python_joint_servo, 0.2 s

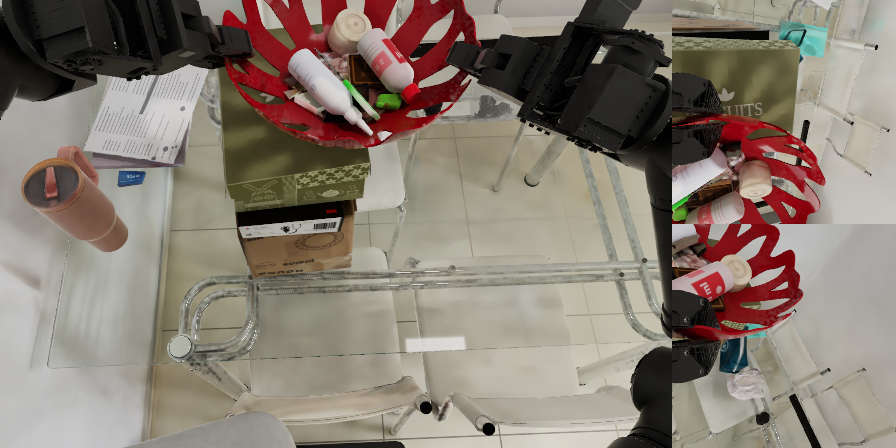R joints -75 -56 32 -89 -151 48 -71, 600 -277 526, 72 29 -63, -10 -85 -51, 6. L joints -103 24 -66 -64 163 41 71, 617 -5 529, 49 -45 -75, -5 -87 49, 6. Camera 144 -103 1053, 40 -2 -92, -4 -100 0
right.servo_j([-1.307, -0.981, 0.553, -1.551, -2.641, 0.835, -1.242])
right.gripper.move(0.006)
left.servo_j([-1.792, 0.417, -1.157, -1.116, 2.846, 0.721, 1.241])
left.gripper.move(0.006)

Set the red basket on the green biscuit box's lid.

right.servo_j([-1.324, -0.908, 0.578, -1.588, -2.611, 0.768, -1.275])
right.gripper.move(0.000)
left.servo_j([-1.788, 0.442, -1.125, -1.019, 2.840, 0.836, 1.225])
left.gripper.move(0.000)
